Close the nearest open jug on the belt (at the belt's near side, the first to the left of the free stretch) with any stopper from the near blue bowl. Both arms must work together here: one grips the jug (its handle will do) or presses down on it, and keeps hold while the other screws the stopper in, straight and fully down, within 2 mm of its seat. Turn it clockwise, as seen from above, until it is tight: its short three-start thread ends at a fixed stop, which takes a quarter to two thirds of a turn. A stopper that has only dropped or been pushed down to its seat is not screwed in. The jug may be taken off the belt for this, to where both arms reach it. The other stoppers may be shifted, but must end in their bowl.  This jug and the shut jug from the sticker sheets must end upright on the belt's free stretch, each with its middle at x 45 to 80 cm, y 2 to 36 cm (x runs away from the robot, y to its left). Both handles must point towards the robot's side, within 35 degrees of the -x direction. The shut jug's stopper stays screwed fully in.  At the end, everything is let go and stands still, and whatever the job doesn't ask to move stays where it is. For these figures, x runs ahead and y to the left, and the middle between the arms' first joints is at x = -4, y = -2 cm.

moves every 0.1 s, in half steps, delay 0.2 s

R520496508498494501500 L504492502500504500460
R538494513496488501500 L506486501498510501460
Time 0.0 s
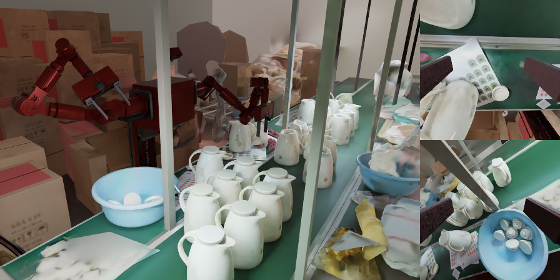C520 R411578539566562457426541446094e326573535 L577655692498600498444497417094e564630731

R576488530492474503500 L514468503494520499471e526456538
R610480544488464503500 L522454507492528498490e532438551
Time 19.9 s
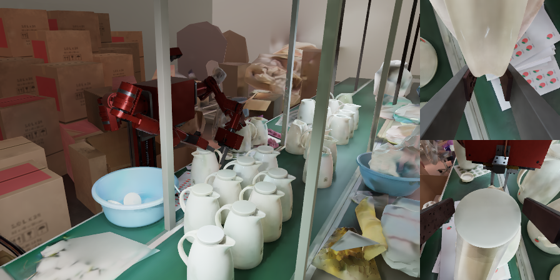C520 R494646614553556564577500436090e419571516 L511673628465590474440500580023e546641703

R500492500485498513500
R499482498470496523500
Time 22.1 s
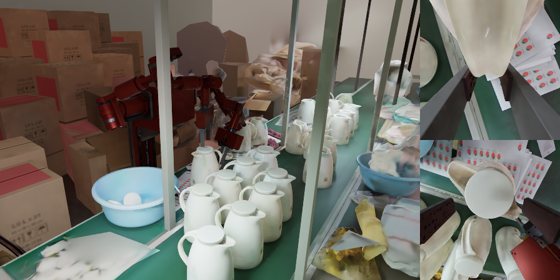C520 R493639612500600501525499597090e451553561 L511673628465590474440500580023e546641703

hold
hold
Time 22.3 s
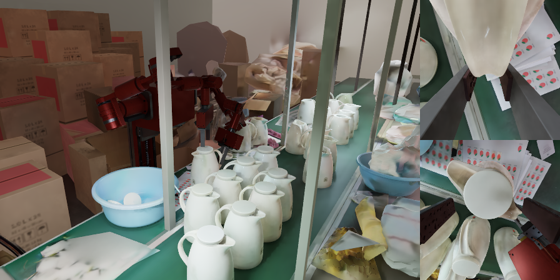C520 R493639613500600501524499597090e451554561 L511673628465590474440500580023e546641703

hold
R497510499
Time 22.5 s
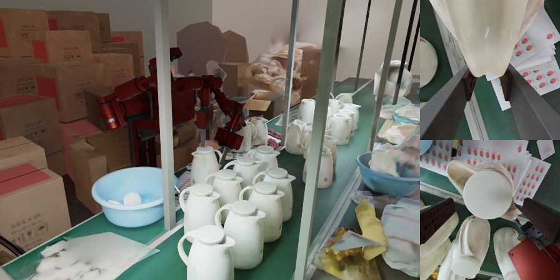C520 R493639613500600501524499597090e451554561 L511673628465590474440500580023e546641703

R497520499
R498532501
R497540499
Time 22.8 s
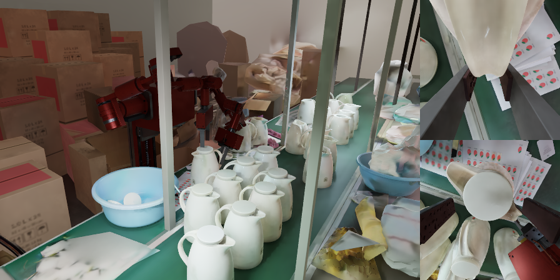C520 R492641613500600501524499597090e452555560 L511673628465590474440500580023e546641703

R497532499
R497520499
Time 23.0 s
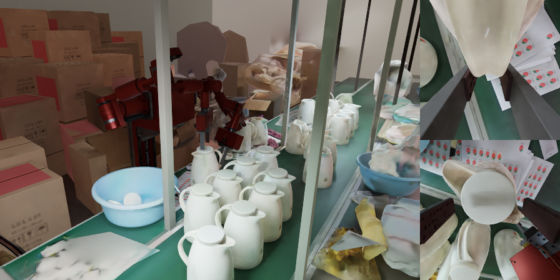C520 R492645613500600501525499597090e452557560 L511673628465590474440500580023e546641703

R500508500500500500495
R500502500500500500495e505512497
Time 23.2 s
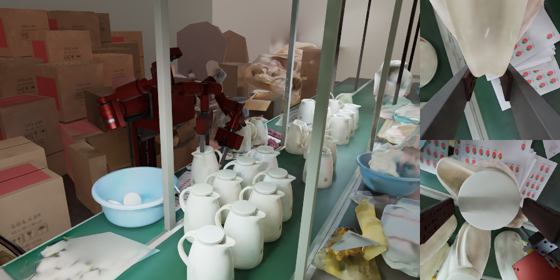C520 R492647612500600501525499597090e453558559 L511673628465590474440500580023e546641703

R500500500500500500495e503510498
R500500500500500500495
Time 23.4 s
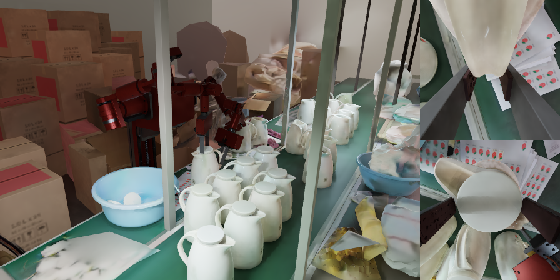C520 R492648612500600501525499597086e453559559 L511673628465590474440500580023e546641703

R500500500500500500495
R500500500500500500495
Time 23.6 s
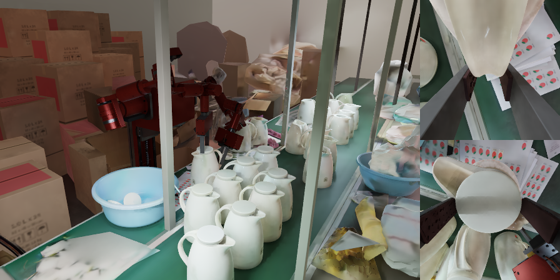C520 R492648613500600501524499597083e453559559 L511673628465590474440500580023e546641703

R500500500500500500495
R500500500500500500495
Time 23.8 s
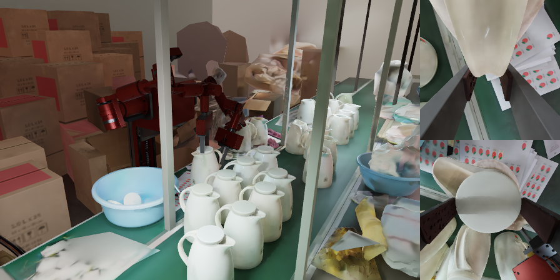C520 R492648613500600501524499597080e453559559 L511673628465590474440500580023e546641703

R500500500500500500495
R500500500500500500495
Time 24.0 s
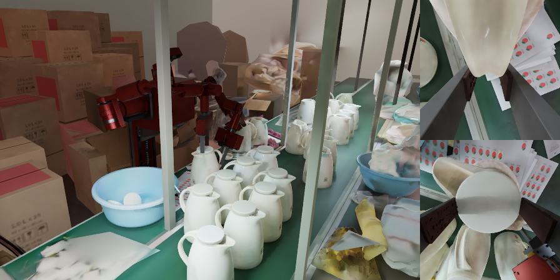C520 R492648613500600501524499597078e453559559 L511673628465590474440500580023e546641703

R500500500500500500495
R500500500500500500507
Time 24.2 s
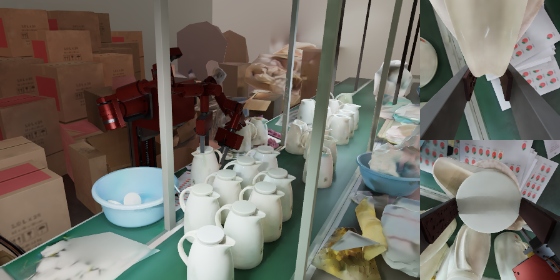C520 R492648613500600501524499597078e453559559 L511673628465590474440500580023e546641703

R500502500500518500500
R500504500500534500500
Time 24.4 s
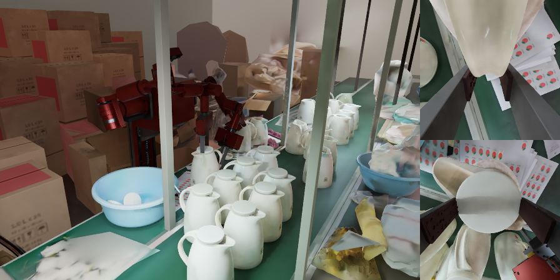C520 R492648613500600501524499597078e453559559 L511673628465590474440500580023e546641703

R500506500498564501500
R500506500498590501500
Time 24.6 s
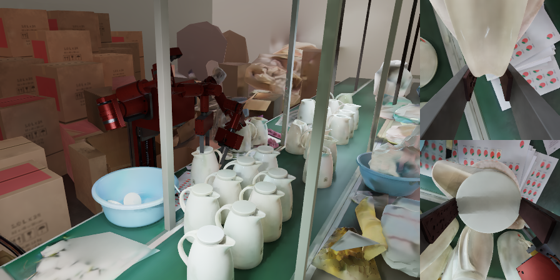C520 R492648613500600501537499593078e453559559 L511673628465590474440500580023e546641703

R499504498499596498500
R499502498500598500500e497496499
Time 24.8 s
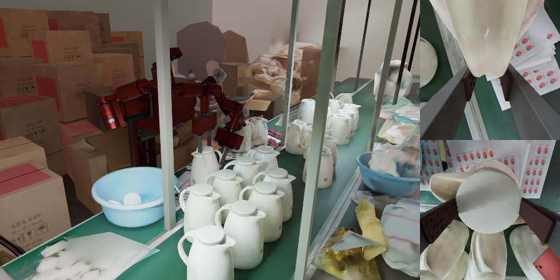C520 R492648613499600501567500575078e453557560 L511673628465590474440500580023e546641703

R499500498500598500500e500500500
R500500500500598500500
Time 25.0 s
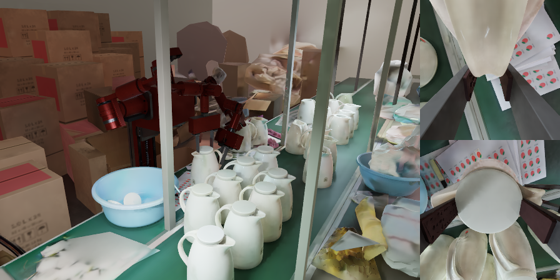C520 R492648613500600501589499545078e452556560 L511673628465590474440500580023e546641703

R500500500500598500500
R500500500500598500500
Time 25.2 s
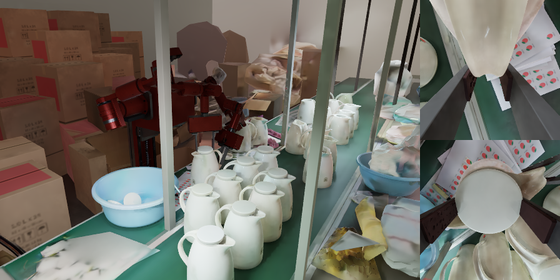C520 R492648613500600501600500509078e452555561 L511673628465590474440500580023e546641703

R501500497500598500500
R500500500500598500500
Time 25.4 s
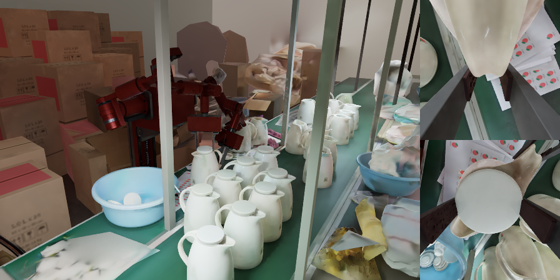C520 R492648612500600501596500472077e451553562 L511673627465590474440500580023e546641703

R499502498498600501500e499496506
R500500500500602500500e499498503
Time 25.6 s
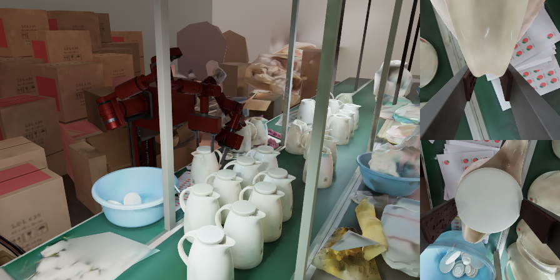C520 R492648612500600501580501440078e451552563 L511673627466590474440500580023e546641703

R500500500500600500500
R501500497500600500500
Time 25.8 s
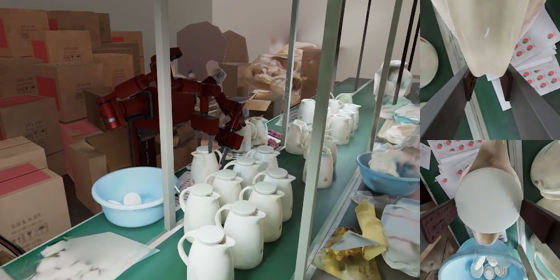C520 R492649612499600501551501414078e451551564 L511673627466590474440500580023e546641703

R500500500500602500500
R500500500500602500500
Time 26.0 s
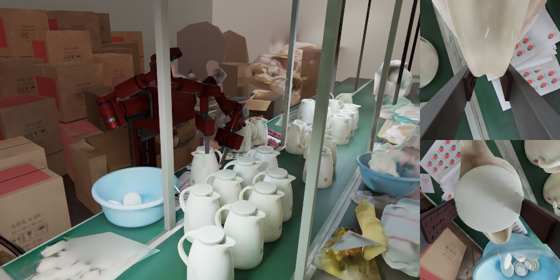C520 R491649613499600501517501401078e450549565 L511673627466590474440500580023e546641703

R502500499500598500500e499496506
R501500497500600500500e499498503
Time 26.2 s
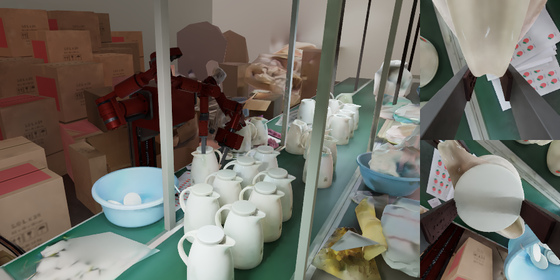C520 R491649613499600501478501402078e449547567 L511673627466590474439500580023e546641703

R499500498500602500500
R500500500500600500500
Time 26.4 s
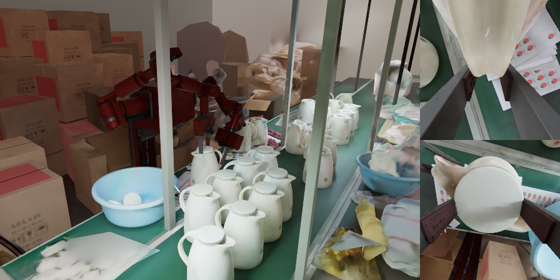C520 R492649613500600501444501417078e449546568 L512673627466590474440501580023e546641703

R502500499498598501500
R499500498498598501500e498496508
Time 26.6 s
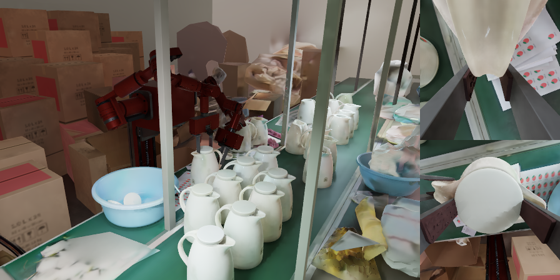C520 R492649613500600501417501444078e448545569 L511673627466590474440501580023e546641703

R499500498500574500500e501502494
R500500500500546500500
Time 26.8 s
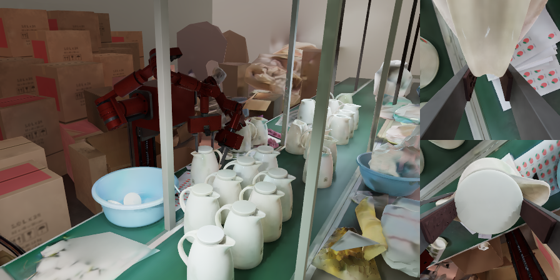C520 R492649613500600500402500478077e448544571 L511673627466590474440501580023e546641703

R500500500500526500500
R500500500500506500500
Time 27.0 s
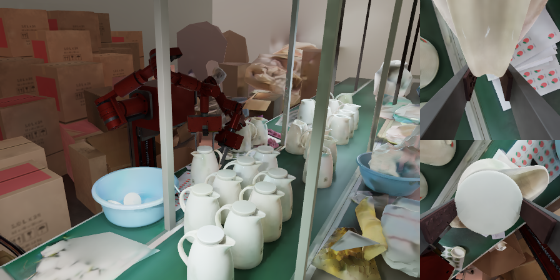C520 R492649612500600501400500496078e448544571 L511673627466590474440501580023e546641703

hold
hold
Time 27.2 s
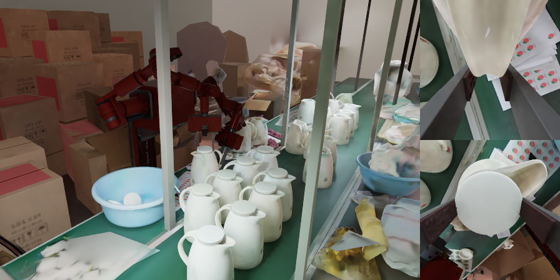C520 R492649612500600501400500498077e448544571 L511673627466590474440501580023e546641703

R500500500500502500517 L500498500500500500540
R500500500500502500517 L500498500500500500540
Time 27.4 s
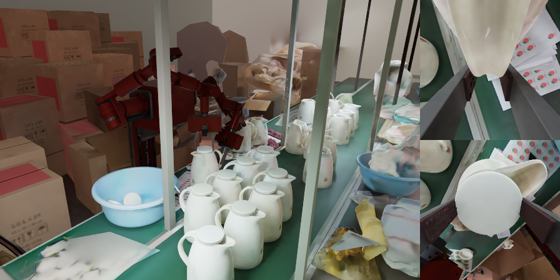C520 R492649612500600501400500498077e448544571 L511673627466590474440501580023e546641703

R500500500500500500507 L500500500500502500540
Re506514484 L500500500500502500540
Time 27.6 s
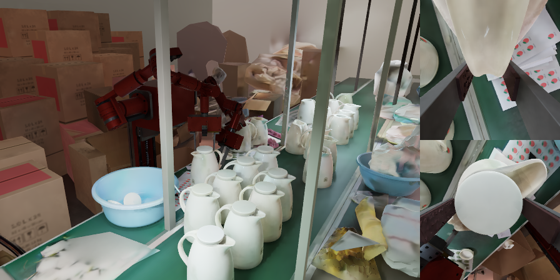C520 R492649612500600501400500499094e448544571 L511673627466590474440500580052e546641703

R500494500e505514479 L505488504500500500525
R500490500 L509478506500500500509
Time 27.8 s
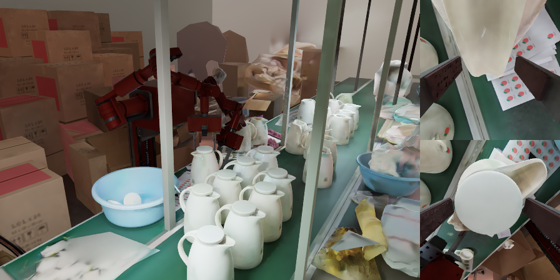C520 R492649613500600500400500499094e448544570 L511673627466590474440500580085e546641703

R500478500 L518456512
R500468500 L524438518
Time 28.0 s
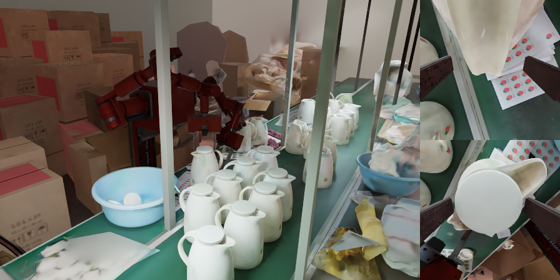C520 R492648613499600500400499498094e448545569 L512671628465590474440500580094e546639702

R493462490 L514430510
R488458482e483492468 L504430502
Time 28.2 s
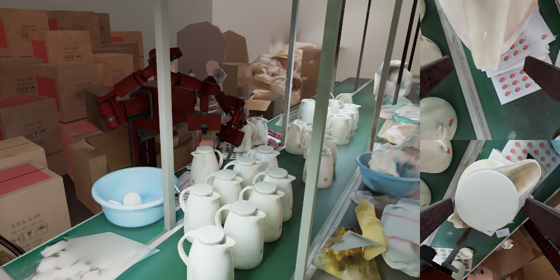C520 R491645613499600500400499499094e447544569 L514665630465590474440500580094e548636701

R475466459e473490446 L480438485501502497500
R461476442 L461446471
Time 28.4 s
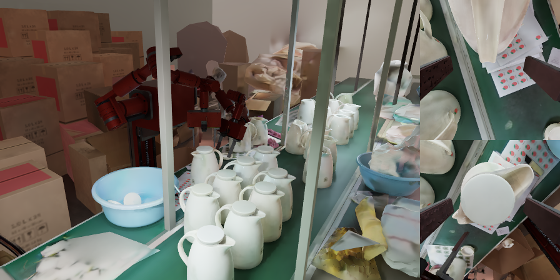C520 R491640611500600500400500499094e445542566 L515658630465590474440500580094e550632699

R453480430 L447448461502504496500e491436448
R449484426 L442450457502504496500e486430444
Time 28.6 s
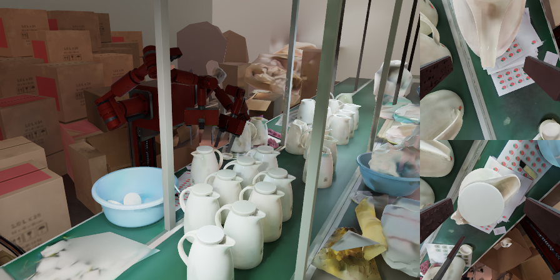C520 R486638605499600501400499499094e441540560 L511652627466591474440500580094e549626694

R455486429 L439450457501502494500
R459488436 L439452457502502496500
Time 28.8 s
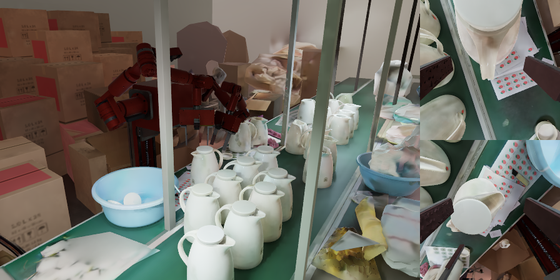C520 R480636598499600501400499499094e435538554 L505646623468592476441501581094e547620688

R467490448 L447458461502504496500
R474490457 L453464467
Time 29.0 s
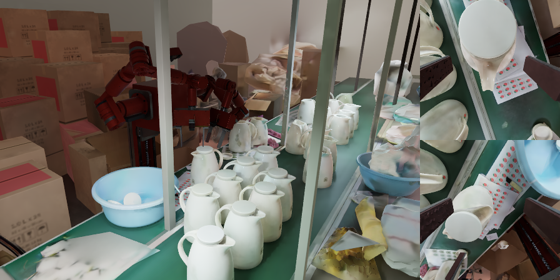C520 R476635591499600501400499499094e430537548 L499642618469592477441500581094e543614683

R483494471 L468474478
R490496482 L481484486e494468487
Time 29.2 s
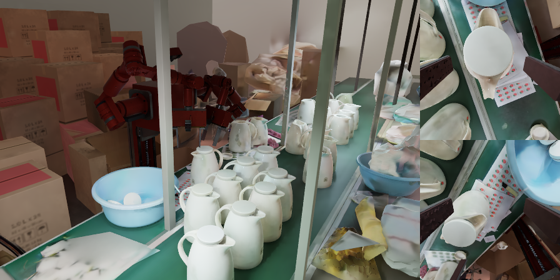C520 R473634587499600501400499499094e426536545 L494638615470593478442501581094e540610678

R497498492 L491494494e501478494
R501500494
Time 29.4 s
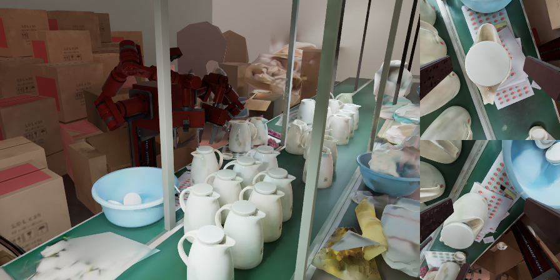C520 R471634585499600501400499499094e424536543 L491636613469593478442501582094e538607676

hold
hold
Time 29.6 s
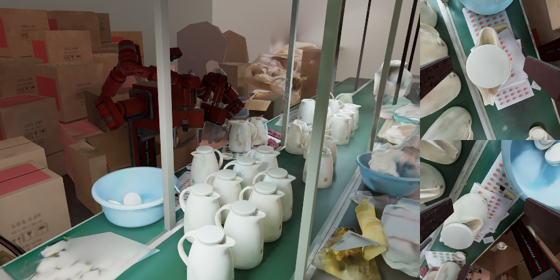C520 R471634585500600501400500499094e423536543 L491636613470593477442501582094e539606676

hold
hold
hold
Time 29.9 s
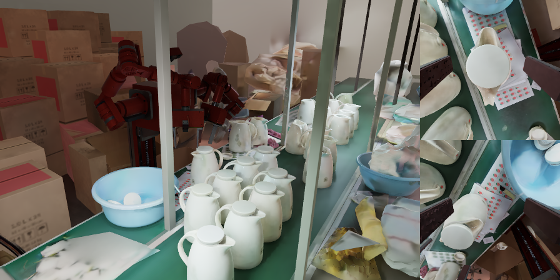C520 R471634584500600501400500499094e423536543 L491636613470593477442501582094e539606676

hold
hold
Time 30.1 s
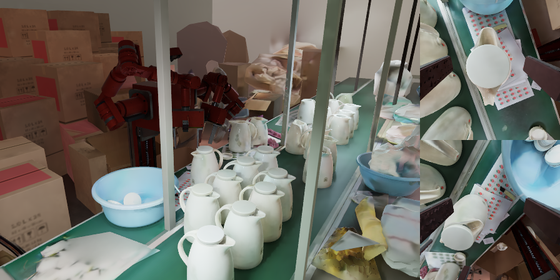C520 R472634584500600500400500499094e423536543 L491636613470593477442501582094e539606676

L500504500
L500508500
L500518500
